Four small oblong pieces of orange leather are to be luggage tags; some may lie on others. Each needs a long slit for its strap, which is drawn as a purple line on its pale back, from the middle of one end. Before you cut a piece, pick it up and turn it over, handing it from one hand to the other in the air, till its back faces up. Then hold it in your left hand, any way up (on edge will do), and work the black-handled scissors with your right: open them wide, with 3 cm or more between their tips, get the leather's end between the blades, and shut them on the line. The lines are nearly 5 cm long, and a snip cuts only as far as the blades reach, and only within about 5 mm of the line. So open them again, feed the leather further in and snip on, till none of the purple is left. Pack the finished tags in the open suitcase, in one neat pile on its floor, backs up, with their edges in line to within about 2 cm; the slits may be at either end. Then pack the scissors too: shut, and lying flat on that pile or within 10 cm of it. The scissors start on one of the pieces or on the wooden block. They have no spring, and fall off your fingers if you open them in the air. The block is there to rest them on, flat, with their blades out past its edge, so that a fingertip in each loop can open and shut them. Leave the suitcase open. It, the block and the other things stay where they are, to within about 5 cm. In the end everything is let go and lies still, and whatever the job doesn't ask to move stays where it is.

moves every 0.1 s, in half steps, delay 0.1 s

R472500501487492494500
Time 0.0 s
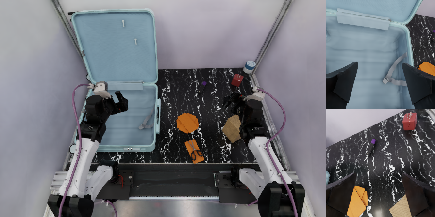C556 R580681385506527596592536484087 L437670380512534593597475497088

R447502502477482489500
R423498505466476483500
R417484507466472479500
R423482505464474476500
R427492500463476474500
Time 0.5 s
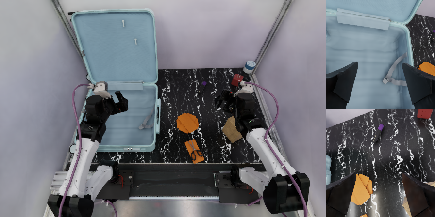C556 R567682386494542591595529493087 L437670380512534593597475497088

R432500497460476473500
R432506493458476474500
R436510492458476474500
R439514493460476473500
R443522491460474473500
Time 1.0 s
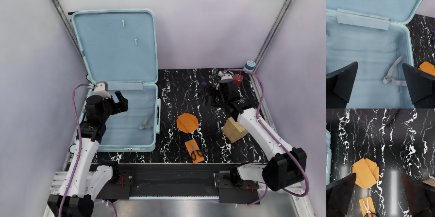C556 R551683387485564576599516505087 L437670380512534593597475497088

R446528489460474473500
R449534489460472473500
R449536489459470476500
R452544487459468476500
R453548485457468477500
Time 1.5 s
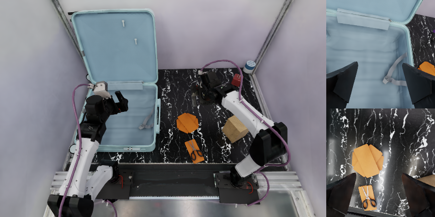C556 R539690388486583554598505519087 L437670380512534593597475497088

R453554482459466479500
R453558482457466480500
R456560482457466480500
R456560482457466480500
R458564481457466480500
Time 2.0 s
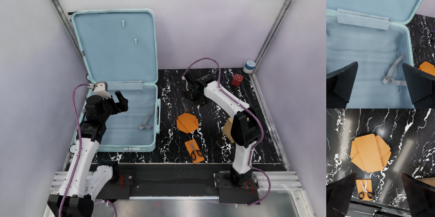C556 R530704389490595529593499536087 L437670380512534593597475497088

R462562477458468481500
R474546476467474485500
R487538475478482490500
R498528478485488495500
R498522485492492498500
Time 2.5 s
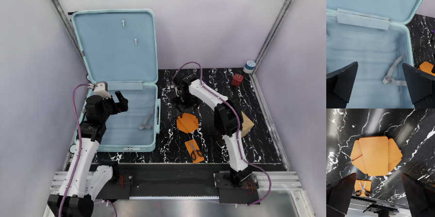C556 R524717388496599509587499549087 L437670380512534593597475497088

R498530485492494498500
R496536486492494498500
R495536489492494498500
R494532490494494499500
R494528490494496499500
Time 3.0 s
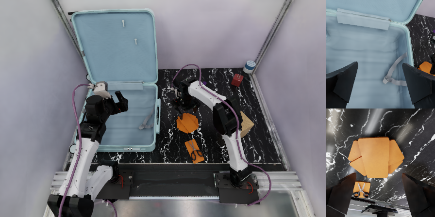C556 R524720387497600507586499551087 L437670380512534593597475497088

R494528490494496499500
R492526491494496499500
R494522490494496499500
R495518489494496499500
R495512489494496499500
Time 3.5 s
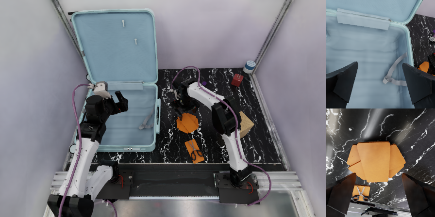C556 R524723388497600507586499551087 L437670380512534593597475497088

R495510489494496499500
R497510488494496499500
R497508488494496499500
R497508488494496499500
R498506489
R500504493
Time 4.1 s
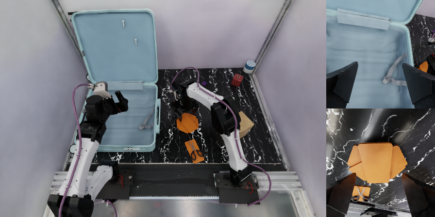C556 R523725387497600506585499552087 L437670380512534593597475497088

R503500493
R504498495
R504496495
R505498497
R503498498
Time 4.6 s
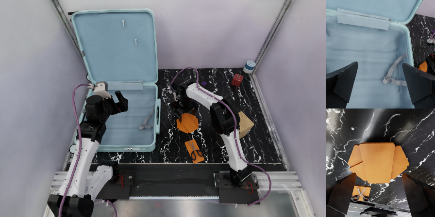C556 R523725386497600505585500553087 L437670380512534593597475497088

hold
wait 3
R502502499
R504508495
R503508493
R500508500501502502500
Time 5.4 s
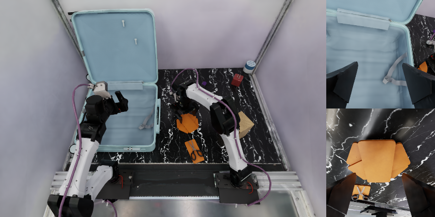C556 R524726385499600503585500553087 L437670380512534593597475497088

R494504509
R491504512504502502500
R493510511
R494514509501502502500
R495518508
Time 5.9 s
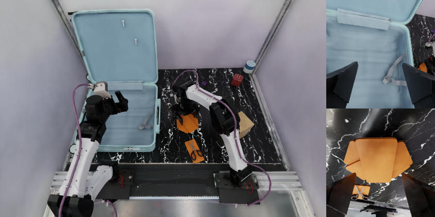C556 R525728383500600500585500553087 L437670380512534593597475497088

R495522508500502500500
R495524508499502498500
R497526507
R497526507499502498500
R495522508499502498500
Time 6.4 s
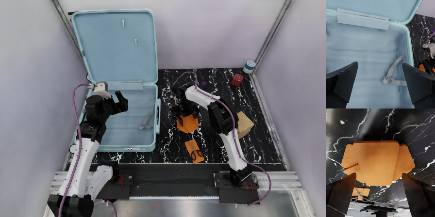C556 R526731382502600498585500553087 L437670380512534593597475497088

R495522508
R496524505499502498500
R497520507
R496526505499502498500
R500500500500500500500
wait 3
R498502501500500500460
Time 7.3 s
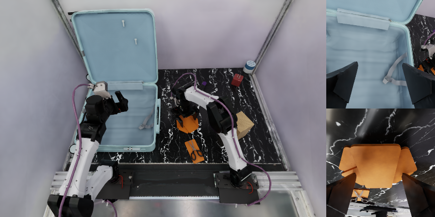C556 R526733382503600496585500553087 L437670380512534593597475497088

R498502501500500500460
R499502503500500500460
R499502503501500502460
R498502504501500502460
R498502501500500500460
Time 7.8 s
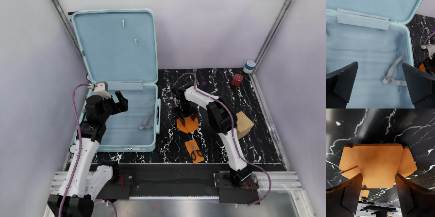C556 R526733382503600496585500553061 L437670380512534593597475497088

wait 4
R498472501503500505490 L516502499495506492500
R497440499506500510490 L531504497492510484500
R496420500508502514490 L543504497488514477500
R491402501517502527490 L556500496485518469500
R489386502524500539490 L568496493484524463500
R489382505531500549490 L579488491484528458500
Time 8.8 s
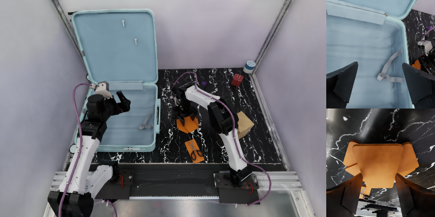C556 R525729380498600496585504553061 L441672380519539590594466495088

R487388513537502555490 L585488489483530457500
R480400522539502558490 L589488487481530455500
R476408522539500558490 L589488487480530453500
R472408522540498560490 L589486487482530452500
R471404525542498561490 L588480490484530451500
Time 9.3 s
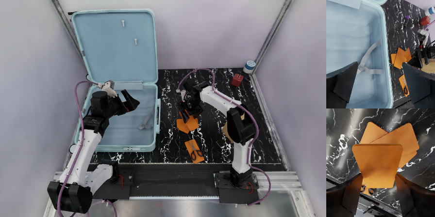C556 R526716378475597507584518552061 L452674379538543582583446489088

R469400526545500561490 L589478492487530452500
R467396527545500561490 L589478492487530452500
R466394526546500563490 L588482490485530453500
R465394524545500564490 L587490488482530452500
R464392522545500564490 L586494487480530453500
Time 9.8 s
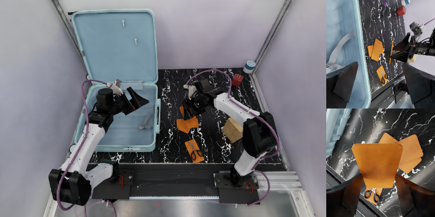C556 R524706377447581524576534556061 L467674378562539568563423487088

R463388520545500564490 L585492485482530452500
R461384520546500566490 L583488486482530452500
R463382516546500566490 L582484484484530451500
R461378513546500566490 L580482485485530453500
R461376510547500565490 L579482484487530452500
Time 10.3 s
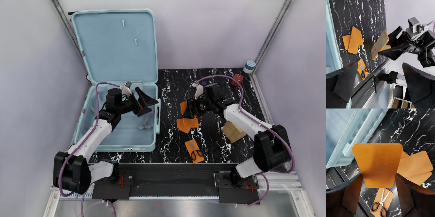C556 R520698376428560535566545560061 L480676377578531555542410491088

R460376508548500562490 L575478484488530454500
R465380508546500559490 L566476485490526457500
R469384507542500552490 L555474487493522462500
R476396508537500541490 L537472487499516472500
R482400504534500536490 L529474487500514477500
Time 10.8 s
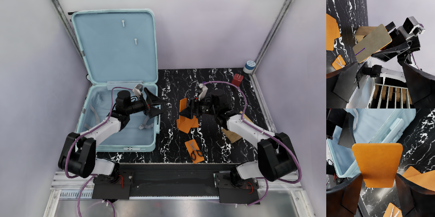C556 R515689376416531544554554565061 L493677376590515540517401499088

R484406501533500531490 L525478487500514481500
R485414495531498530490 L527486486498514482500
R485418491531498530490 L527496486495514484500
R485418491530498529490 L525496487495514484500
R486418490531498528490 L524496485496512486500
